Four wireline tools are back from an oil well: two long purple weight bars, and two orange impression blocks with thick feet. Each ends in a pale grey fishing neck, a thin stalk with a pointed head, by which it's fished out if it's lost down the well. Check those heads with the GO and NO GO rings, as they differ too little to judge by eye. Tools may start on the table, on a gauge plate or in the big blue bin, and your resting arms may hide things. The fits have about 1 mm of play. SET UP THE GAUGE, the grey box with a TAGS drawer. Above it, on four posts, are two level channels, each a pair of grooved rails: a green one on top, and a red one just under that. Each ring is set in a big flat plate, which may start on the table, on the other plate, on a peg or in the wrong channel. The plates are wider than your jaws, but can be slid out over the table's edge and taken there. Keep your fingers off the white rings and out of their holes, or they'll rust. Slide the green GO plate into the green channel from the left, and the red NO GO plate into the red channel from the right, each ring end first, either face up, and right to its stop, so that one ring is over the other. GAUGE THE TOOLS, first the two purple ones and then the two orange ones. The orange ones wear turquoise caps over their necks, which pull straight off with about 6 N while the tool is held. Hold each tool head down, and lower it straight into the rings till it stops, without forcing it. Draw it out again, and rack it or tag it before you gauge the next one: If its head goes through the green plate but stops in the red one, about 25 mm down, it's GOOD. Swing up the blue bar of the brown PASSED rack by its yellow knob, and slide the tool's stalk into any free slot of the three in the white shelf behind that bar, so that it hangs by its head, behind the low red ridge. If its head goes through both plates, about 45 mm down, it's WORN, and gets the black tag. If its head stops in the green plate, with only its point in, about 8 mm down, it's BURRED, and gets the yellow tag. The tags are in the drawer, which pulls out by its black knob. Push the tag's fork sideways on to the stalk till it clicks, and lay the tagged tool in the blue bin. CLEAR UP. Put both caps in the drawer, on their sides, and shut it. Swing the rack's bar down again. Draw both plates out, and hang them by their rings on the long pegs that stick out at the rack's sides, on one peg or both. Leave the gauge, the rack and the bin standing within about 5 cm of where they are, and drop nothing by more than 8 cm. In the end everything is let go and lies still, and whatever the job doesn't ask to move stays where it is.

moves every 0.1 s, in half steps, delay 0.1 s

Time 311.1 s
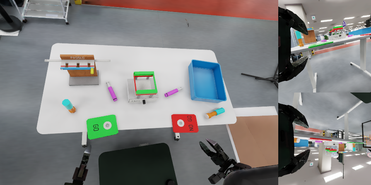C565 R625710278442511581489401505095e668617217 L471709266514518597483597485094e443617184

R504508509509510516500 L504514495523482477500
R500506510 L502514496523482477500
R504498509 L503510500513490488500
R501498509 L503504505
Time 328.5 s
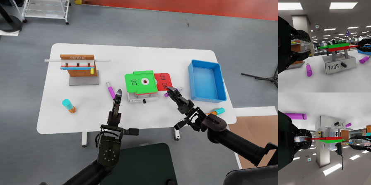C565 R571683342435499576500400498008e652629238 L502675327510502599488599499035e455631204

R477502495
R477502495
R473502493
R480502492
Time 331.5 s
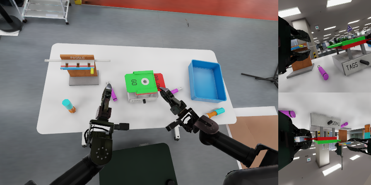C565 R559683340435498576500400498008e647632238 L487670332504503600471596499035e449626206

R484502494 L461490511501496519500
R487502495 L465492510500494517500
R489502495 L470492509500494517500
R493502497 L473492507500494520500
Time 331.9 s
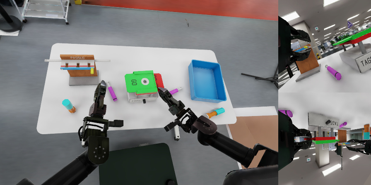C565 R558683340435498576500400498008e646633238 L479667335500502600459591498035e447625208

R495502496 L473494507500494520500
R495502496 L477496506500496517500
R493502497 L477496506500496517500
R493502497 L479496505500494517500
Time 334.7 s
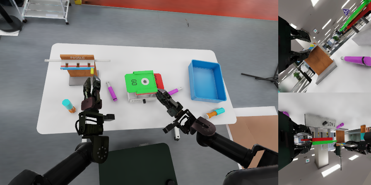C565 R555684337434500575500400499038e646633237 L468665341488500599429570491035e448625214

R532496490502504499505 L499498526
R548498464 L498496521500502500500
R540504459 L499498516
R540510477491502494500 L496496515
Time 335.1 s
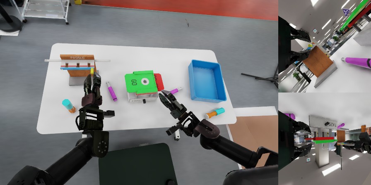C565 R560683334435499576500400499047e650631234 L468665345488500599429570492035e450626217

R545512490486504490500 L497500517
R547516508478504483500 L498498518
R540520521472504481500 L497498517
R535510529473504480500 L498498511
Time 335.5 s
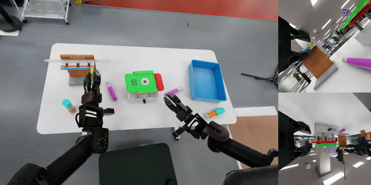C565 R569688332437516576491401513047e658626232 L467666348488500599429570492035e450626218

R533510528473504480500 L501498504
R529506526473504480500
R527506527473504480500
R523502525472504481500
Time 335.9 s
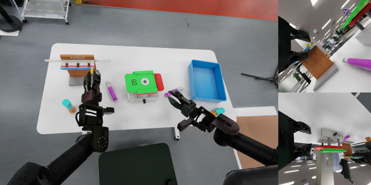C565 R575692337444542571477409535047e663621236 L467666349488500599429570492035e451626219

R523502525473506480500
R520498525474504481500
R518500522473504483500
R519498526473504480500
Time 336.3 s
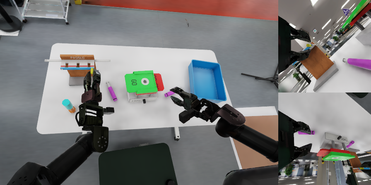C565 R580696339454565560465424556047e663619241 L467665349488500599429570492035e451626219

R515496524473504480500
R511498522474504481500
R511500519474506481500
R510500517472506481500
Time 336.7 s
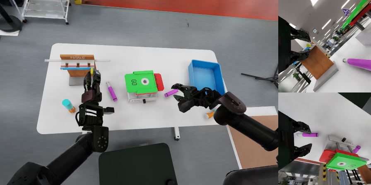C565 R584697342467583545457444571047e659619250 L467665349488500599429570492035e451626219

R507500517472504481500
R507498520473504480500
R506498518472506481500
R506496518472506481500
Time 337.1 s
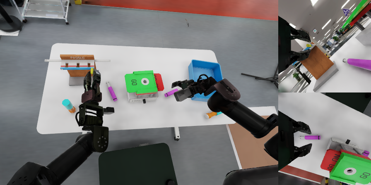C565 R587699343482595525453469582047e651619260 L467665349488500599429570492035e451626219

R506498518473504480500
R503498515472504481500
R502498513472504481500
R500496514485504489500
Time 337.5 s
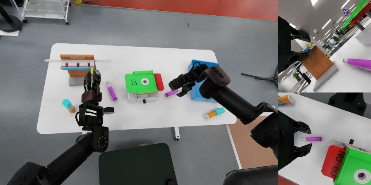C565 R589700344497600504453495588047e640618271 L467665349488500599429570492035e451626219

R497494510
hold
hold
hold
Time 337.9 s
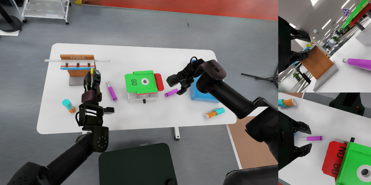C565 R589699346500600500454500589047e635617275 L467665349488500599429570492035e451626219

R503512498 L500500500499500498465
R504524499 L500500500499500498465
R503530498 L496500501500500500475
R499528496 L496500501500500500487
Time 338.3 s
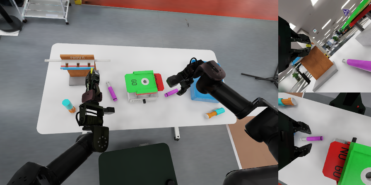C565 R589702346500600500454500589047e635617275 L468665349489500599430571492014e451626219

R498526497 L497500500500500500486
R499524498 L497500500500498500486
R499522498
R499518498
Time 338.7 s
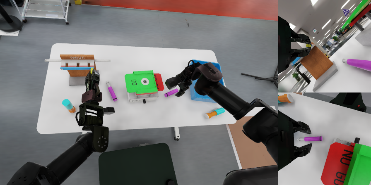C565 R589707346500600500454500589047e633618275 L468665349489500599430571492014e451626219

R499512498
R500510500
R500514500
R500516500
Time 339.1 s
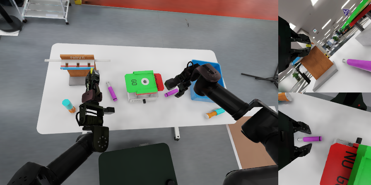C565 R589709345500600500454500589047e632618275 L468665349488500599430571492014e451626219

R499514498
R499508498
R499504498
hold
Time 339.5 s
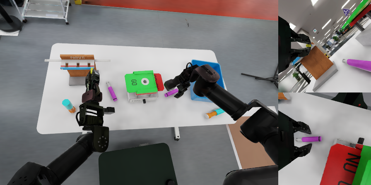C565 R589711345500600499454500589047e631619275 L468665349488500599430571492014e451626219

hold
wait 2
R500500500502500499460 L497480500501500484490
R500500500502500499460 L496460501504500468490
R498500501500500500462 L492450499505502462490
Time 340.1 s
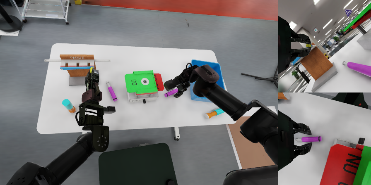C565 R589711345500600500454500589031e631619275 L467663349488500599436576492014e450625218

R501500502500500500477 L493450497505502462490
R501500502500500500477 L490452497505502462490
R500500500500500500476 L488452497505502462490
L484454494505502462490
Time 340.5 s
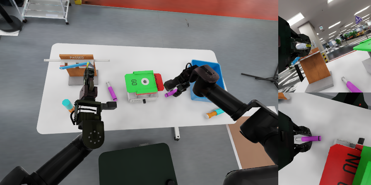C565 R589711345500600500454500589024e631619275 L464653349488500599460592495014e445622214

L482456496505502462490
L479458495505500462490
L477458495505500462490
L473462493505502462490
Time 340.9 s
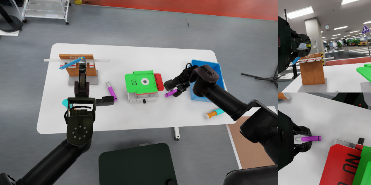C565 R589711345500600500454500589024e631619275 L459644348487500599488599498014e441617210

L471464494505502462490
L468466493505502462490
L467470492505502462490
L464474491506502464490
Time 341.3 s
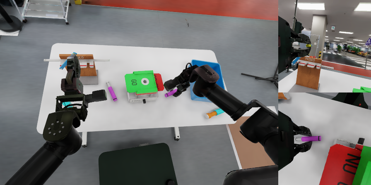C565 R589711345500600500454500589024e631619275 L452637348488500599517598502014e437613205

L463476492506502464490e493488473
L463480492506502464490e496492473
L461482491505500462490
L463486492504500468490
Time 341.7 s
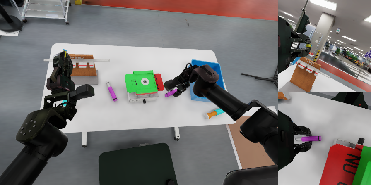C565 R589711345500600500454500589024e631619275 L443632346488500599544590505014e435610200

L468490493504502470490
L471494494505502472490
L472494495504500475490
L477496495504500478490
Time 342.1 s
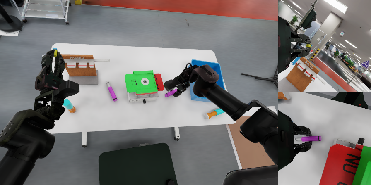C565 R589711345500600500454500589024e631619275 L436631345488501599562578507014e435609197

L479498495505500479490
L480500497504500482490
L485500496504502485490
L490500497503502490490
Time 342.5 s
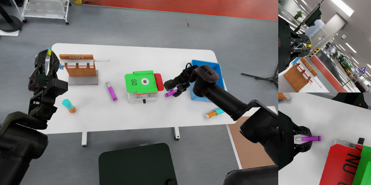C565 R589711345500600500454500589024e631619275 L431631345488501599573568508014e435609196

L493500497501500492490
L492500499502500489490
L493500497503500490490
L493500497503500490490
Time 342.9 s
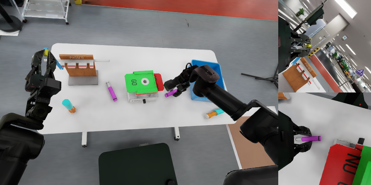C565 R589711345500600500454500589024e631619275 L428631344488501599577563509014e435610196

L492500499502500489490
L497500500503500493490
hold
L504498499
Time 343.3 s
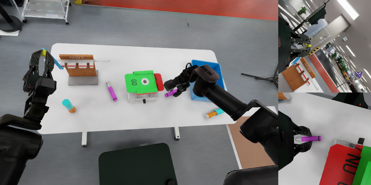C565 R589711345500600500454500589024e631619275 L427631344488501599580559509014e436611195

L504498499
L504498499
L504498499
L504498499
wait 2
